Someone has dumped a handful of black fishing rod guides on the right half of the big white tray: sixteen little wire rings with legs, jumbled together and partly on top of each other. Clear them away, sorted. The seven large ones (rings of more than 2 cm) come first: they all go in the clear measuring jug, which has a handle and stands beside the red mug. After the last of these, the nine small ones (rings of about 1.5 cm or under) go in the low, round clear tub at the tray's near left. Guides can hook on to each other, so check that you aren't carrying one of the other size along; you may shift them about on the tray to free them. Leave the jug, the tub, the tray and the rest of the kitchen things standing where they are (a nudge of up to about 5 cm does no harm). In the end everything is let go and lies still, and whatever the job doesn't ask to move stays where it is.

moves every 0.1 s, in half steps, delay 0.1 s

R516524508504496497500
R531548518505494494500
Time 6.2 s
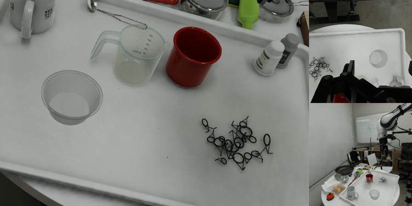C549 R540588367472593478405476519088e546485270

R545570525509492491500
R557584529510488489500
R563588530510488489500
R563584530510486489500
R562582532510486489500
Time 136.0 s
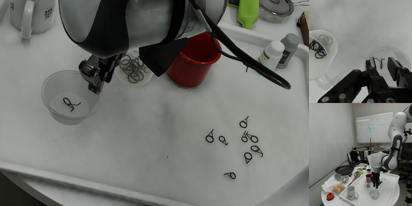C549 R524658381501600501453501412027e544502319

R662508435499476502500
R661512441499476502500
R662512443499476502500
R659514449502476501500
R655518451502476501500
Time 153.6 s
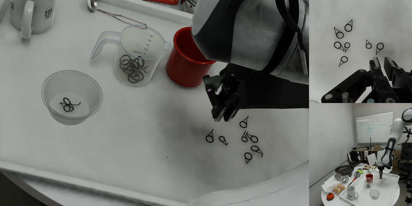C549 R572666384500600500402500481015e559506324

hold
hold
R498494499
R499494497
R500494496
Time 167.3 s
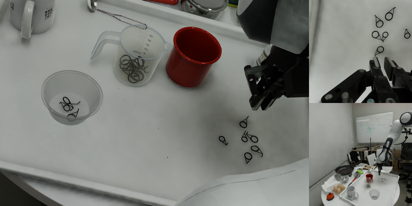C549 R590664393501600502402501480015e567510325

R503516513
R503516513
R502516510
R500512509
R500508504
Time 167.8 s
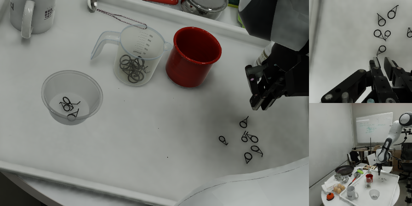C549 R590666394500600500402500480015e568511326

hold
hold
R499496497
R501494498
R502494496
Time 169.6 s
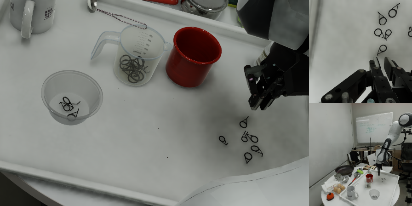C549 R590666394500600500402500480015e568512327

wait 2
R499520502
R499540502
R498550504
R499558506
R503552511
R507546517
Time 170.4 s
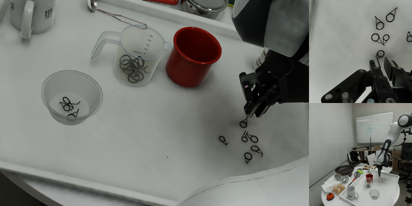C549 R589671392499600498402499480015e568514328

R510536521
R509530522504502497500
R509524522506502496500
R509522522506502496500
R507520522
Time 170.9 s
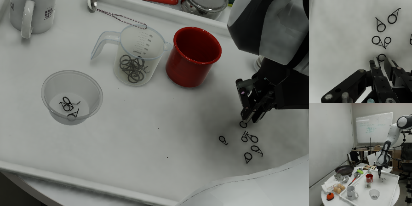C549 R589673392499600498402499480015e568516330

R506520519
R505518516
R505514512
R504508506
R503502504
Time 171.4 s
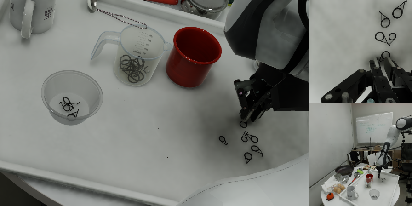C549 R590676394500600500402500481015e568518332

hold
R500496500
R499496497498500499485
R499496497497500501485
R497496496497500501487
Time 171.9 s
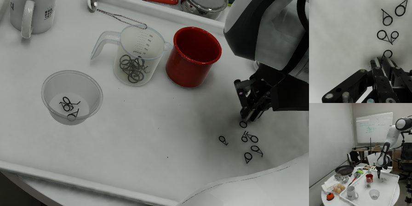C549 R590676395501600501402501481003e569519332

R500496496
R498490495
R498484495
R498472495
R498460495
R488442492
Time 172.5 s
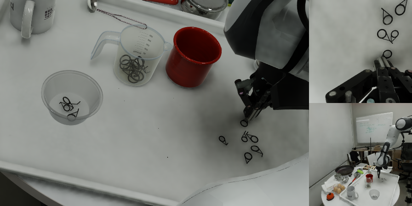C549 R590675396501600501402501481001e568517331

R479428489
R455416482
R439410475
R445430472
R460452473
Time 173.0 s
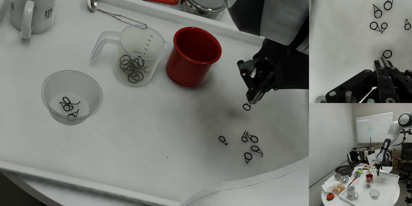C549 R585663397501600501402501481001e565511327

R478474473
R490488475
R495494479
R496494482
R497492485
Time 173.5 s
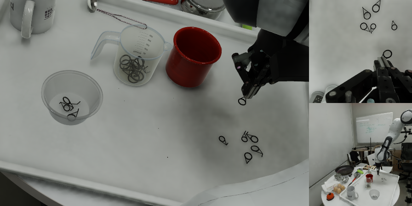C549 R583661395501600500402501481001e562508324

R498490490
R498492495
R499496497
R497500501
R499502502
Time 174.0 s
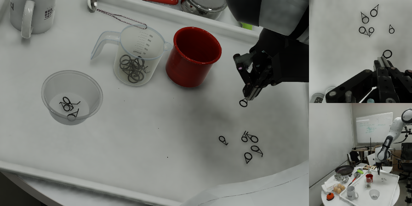C549 R583660393501600499402500481001e562506323

R499502502
hold
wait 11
R469490500500494500499
R439478496500488500499
R393460490500482500499
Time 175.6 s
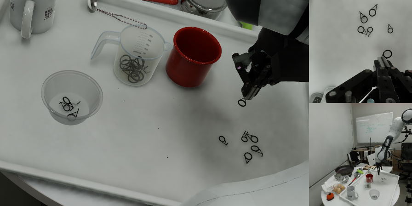C549 R580660394500600500402500480001e561505322

R362442481501476498499
R338436473501474498499
R328436468500476496499
R327450465500476496499
R330464464501476494499
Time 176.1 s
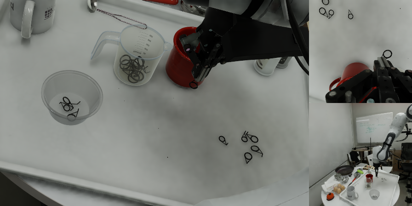C549 R550652392498600500407498463001e551501318

R334478464501476494499
R335488467501476494499
R337496471501478494499
R338504473503478495499
R379542483502478496499
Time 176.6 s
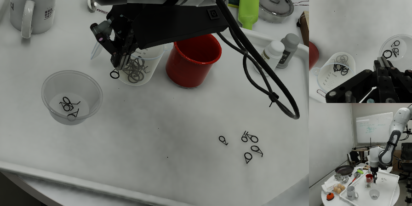C549 R516650387498600500415498448001e541499316

R417582491502480496499
R461604505502484496499
R486612515504488497499
R498598521504492497499
R497580523505496498499
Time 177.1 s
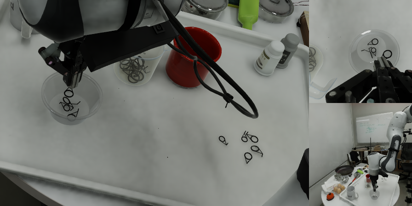C549 R507663383500600497421498438001e535505323

R495558522505498498499
R492542520507498499499
R493526519508498497499
R494516517508498497499
R494510515508500497499
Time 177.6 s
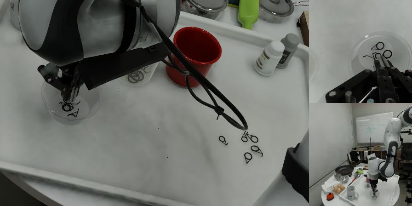C549 R507670384499600497422498438001e534511329

R495508513508500497499
R495506513505500498499
R496508512505500498499
R497508510
R496506507
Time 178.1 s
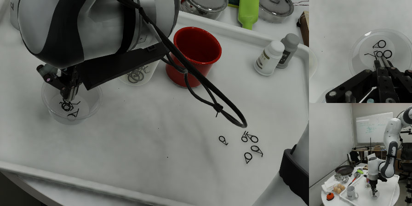C549 R506671385500600499422499437001e533512329

R498504504
hold
hold
hold
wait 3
R501498498500500500514
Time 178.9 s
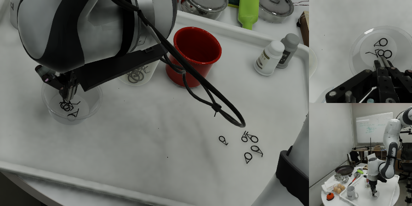C549 R506672386500600500422500437001e532513330

R501498498500500500514
R501498498500500500513
hold
hold
hold
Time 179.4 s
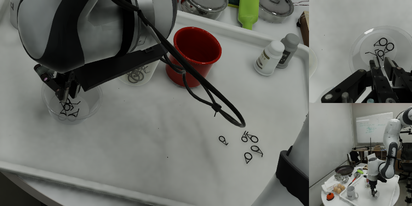C549 R506672386500600500422500437015e533512329

hold
R501476498500498500500
R501454498500496500500
R516416495500490500500
R534386486498482499500
R588402469496476498500
R637430456496474498500
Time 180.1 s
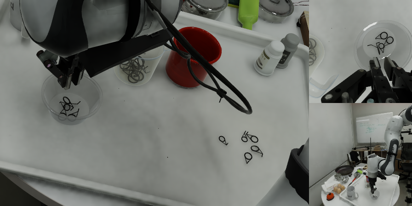C549 R508661388500600502426501433015e537507325

R671468444496472500500
R682496438496470500500
R675508444497470501500
R668512449499468502500
R663514453501468503500
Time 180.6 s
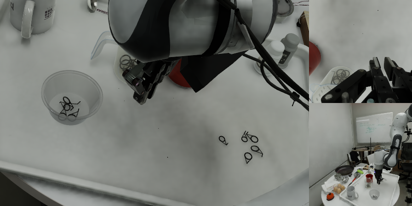C549 R538659381501600500435501424015e549501318

R663514458501468503500
R662516460501468503500
R660522463502468501500
R636526471502472501500
R614528475501476503500
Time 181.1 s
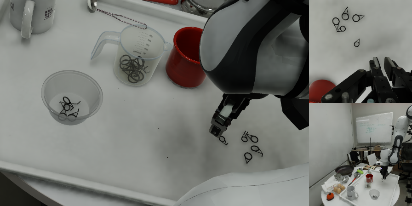C549 R573662372501600500450500413015e564501315

R580526485501480503500
R561524495503482504500
R541520503503486504500
R531516505501488503500
R519512507501490503500
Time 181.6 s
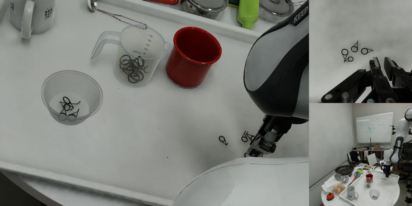C549 R586665368501600499457500410015e572503315

R511510510502492501500
R504508509502494501500
R504506509501494503500
R504506509
R504506509
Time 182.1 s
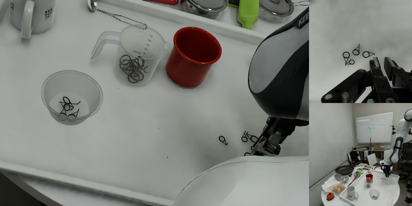C549 R587666369501600500459500409015e573504315

R504506506
R501506503
hold
hold
hold
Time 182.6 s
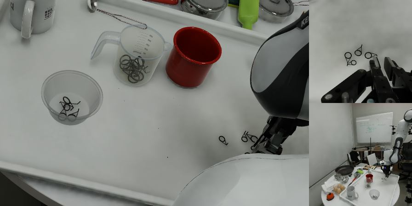C549 R587667370500600500460500408015e575505315

hold
hold
hold
hold
hold
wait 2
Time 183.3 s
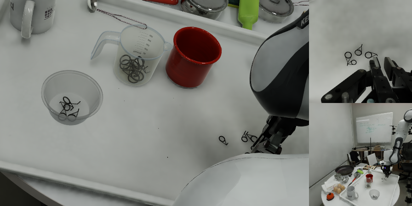C549 R587667370500600500460500408015e575506316

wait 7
R500516500
R500536500
R500546500
R499554502
R502548505
R504540509
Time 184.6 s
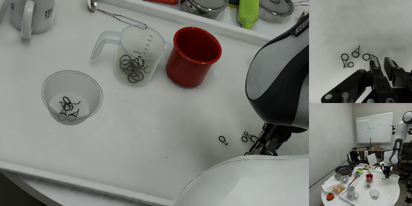C549 R586671368499600499460499408015e576508318

R506532510
R506524510
R506520510
R504516509
R505514507
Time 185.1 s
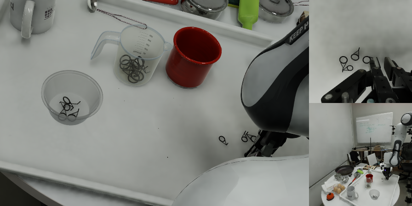C549 R586674369499600499460499408015e576510320

R505514507
R505514507
R504514506
R502510505
R501506503
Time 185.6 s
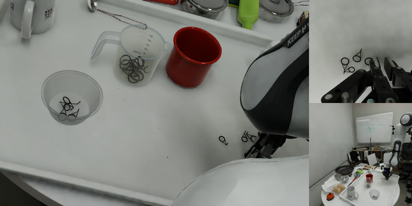C549 R587675369500600500461500408015e576511322

hold
hold
R501498498501502498485
R501498498501500498485
R499498497500500500487
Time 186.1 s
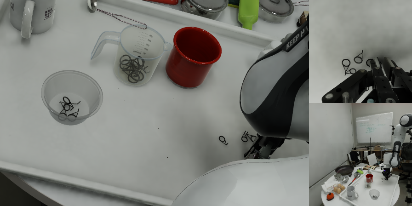C549 R587676370500600500460500408004e576512323

R496498498
R497490496
R497484496
R497472496
R496460498
R488440496
R480424492
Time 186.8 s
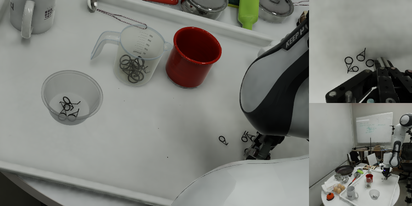C549 R587674372500600502460502408001e575510321

R463412490
R447404489
R458424485
R472446479
R490468475
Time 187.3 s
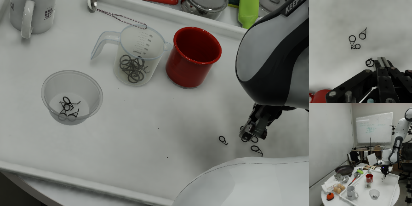C549 R580662374500600502461502408001e571503315

R500484473495504502499
R501490476495504502499
R501490480
R500488487
R499488493
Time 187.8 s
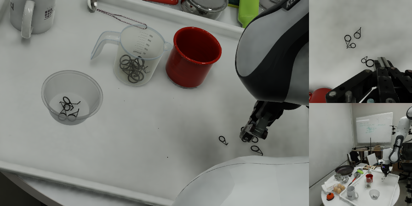C549 R579661372500600501459500409001e570501312

R500492496
R501496498
hold
hold
hold
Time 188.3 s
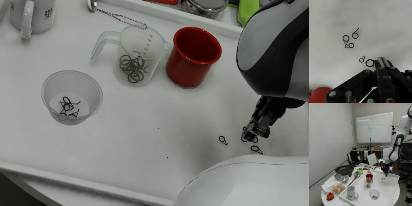C549 R579659371500600500460500409001e569500311

hold
hold
hold
hold
hold
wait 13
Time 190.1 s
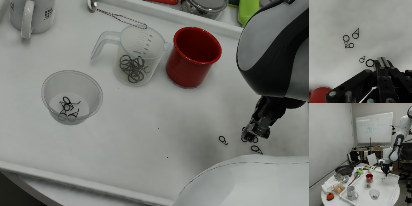C549 R579660371500600500460500408001e568500312

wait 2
R467494503500504500499
R433490508500508500499
R384482515500514500499
R345476517500520500499
R321472516501524498499
R317468512499526497499
R320468509500526496499
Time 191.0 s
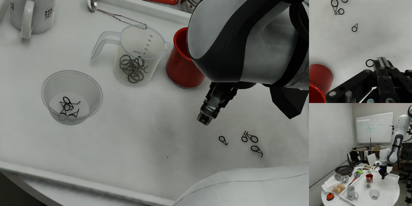C549 R557659376498600500453500412001e561500314

R326472507500526496499
R329476509498528495499
R332478513497528496499
R350500516497526496499
R366524517497526496499
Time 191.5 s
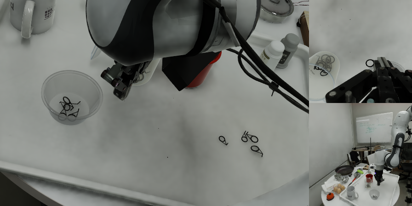C549 R522656379499600501441500419001e546500317

R413554512497522496499
R456578507496520495499
R490580506497514496499
R503572511499510497499
R503556511504506497499
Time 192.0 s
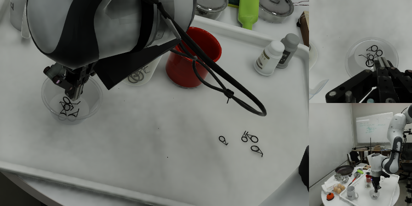C549 R508664380499600499433498426001e537505323

R500540509504504497499
R496524507
R495510506
R495502506
R497500505
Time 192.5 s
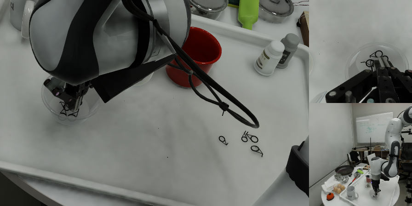C549 R508671380499600498431498427001e535510328

R498500504
hold
hold
hold
hold
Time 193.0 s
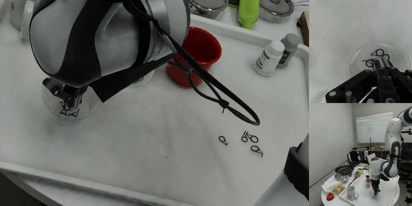C549 R508671381500600500431500428001e535510328

R500500500500500500514
R501500498500500500506
R501498498500500500505
R501498498
hold
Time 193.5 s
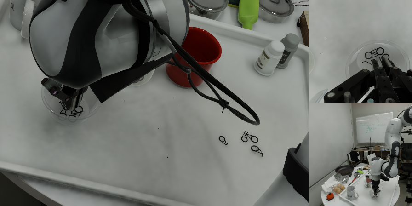C549 R508671381500600500431500428007e534510328

hold
hold
R501476498500502500522
R501454498500504500522
R520418497500508500519
R540388491498512499510
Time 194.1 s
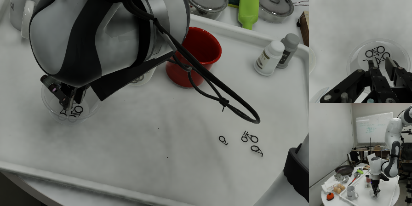C549 R508668383500600502430501428028e536508326

R597404482496516500500
R643432475496518500500
R676468469496518500500
R686494465494516499500
R683506468495516502500
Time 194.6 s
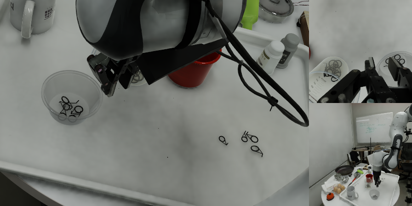C549 R531658382501600501422502438030e546501318

R675510475498516504500
R670512479500516504500
R668516483501516503500
R665522486500514504500
R661528488500514504500
